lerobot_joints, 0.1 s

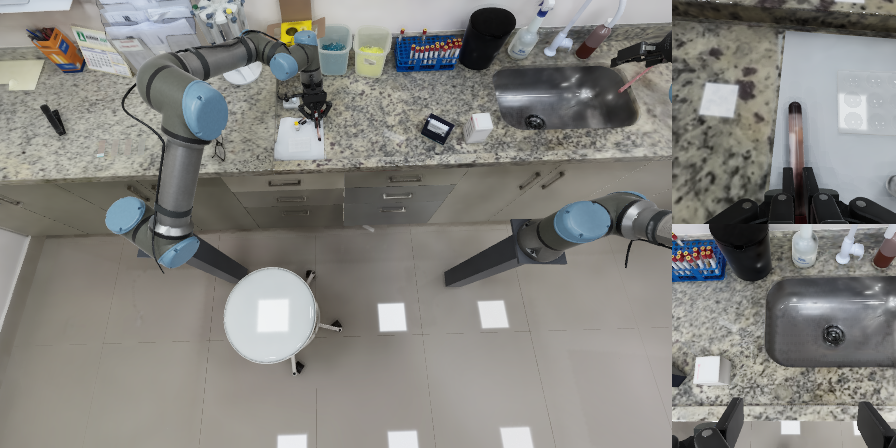R joints -73 -53 -112 -79 84 15, 363 -715 399, 47 2 -88, 2 -100 -1, 87. L joints -122 -136 -70 -82 74 141, 465 130 1, -42 -7 -91, -16 99 0, 10. Camera -309 27 1039, 32 2 -95, 2 -100 -1
{"right_j1.pos": -72.6, "right_j2.pos": -53.1, "right_j3.pos": -111.7, "right_j4.pos": -79.1, "right_j5.pos": 84.2, "right_j6.pos": 14.8, "right_grip.pos": 100, "left_j1.pos": -121.9, "left_j2.pos": -136.0, "left_j3.pos": -69.8, "left_j4.pos": -81.9, "left_j5.pos": 74.1, "left_j6.pos": 141.0, "left_grip.pos": 12}

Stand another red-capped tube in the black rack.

{"right_j1.pos": -72.6, "right_j2.pos": -53.1, "right_j3.pos": -111.7, "right_j4.pos": -79.1, "right_j5.pos": 84.2, "right_j6.pos": 14.8, "right_grip.pos": 100, "left_j1.pos": -121.9, "left_j2.pos": -134.9, "left_j3.pos": -68.9, "left_j4.pos": -83.7, "left_j5.pos": 74.1, "left_j6.pos": 141.0, "left_grip.pos": 0}
